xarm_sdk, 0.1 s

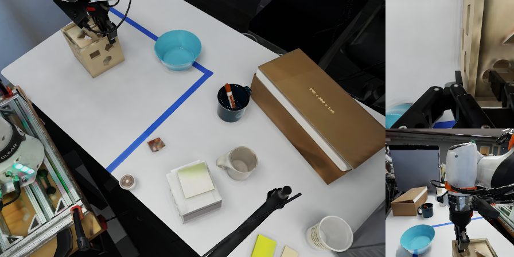R 430 204 131, 0 -1 -100, -6 100 -1, 41. Camera 219 -544 842, 28 36 -89, 79 -61 0
arm.set_servo_cartesian([429.6, 204.4, 131.0, -179.5, -0.2, -176.5])
arm.set_gripper_position(391)

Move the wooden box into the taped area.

arm.set_servo_cartesian([427.2, 212.9, 168.4, -179.9, -0.2, -176.5])
arm.set_gripper_position(389)
